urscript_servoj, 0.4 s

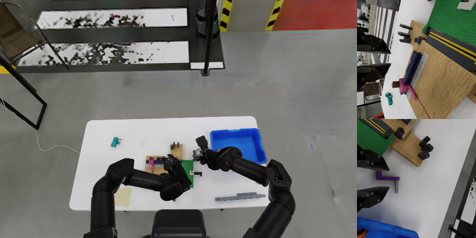R joints -80 -44 102 -94 -101 29 -27, 522 -117 71, 45 24 -86, 47 -88 0, 35. L joints -78 16 -118 -100 -71 45 -97, 477 69 131, 66 36 -66, -50 86 -3, 21. Camera 55 -30 1339, 49 2 -87, 1 -100 -2
servoj([-1.3908, -0.7719, 1.7853, -1.6404, -1.7607, 0.4990, -0.4791]) # right
rq_move(169) # right
servoj([-1.3576, 0.2861, -2.0598, -1.7505, -1.2415, 0.7800, -1.7012]) # left
rq_move(204) # left

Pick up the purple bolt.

servoj([-1.3642, -0.7141, 1.7947, -1.5548, -1.7371, 0.4757, -0.4439]) # right
rq_move(167) # right
servoj([-1.3581, 0.2841, -2.0619, -1.7513, -1.2374, 0.7837, -1.7012]) # left
rq_move(202) # left
